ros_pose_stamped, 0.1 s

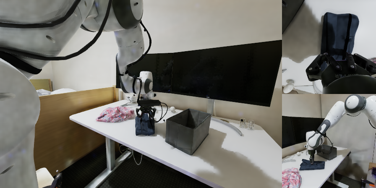R 644 109 35, 4 0 -100, -60 80 -2, 55. Camera 17 -253 374, 82 53 -19, 55 -84 2
pose: {position: {x: 0.6441, y: 0.1093, z: 0.0351}, orientation: {x: -0.317, y: 0.948, z: -0.003, w: 0.018}}
gripper: {position: 0.0554}

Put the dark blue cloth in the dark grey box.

pose: {position: {x: 0.6353, y: 0.1076, z: 0.0063}, orientation: {x: -0.314, y: 0.949, z: 0.000, w: 0.007}}
gripper: {position: 0.0144}
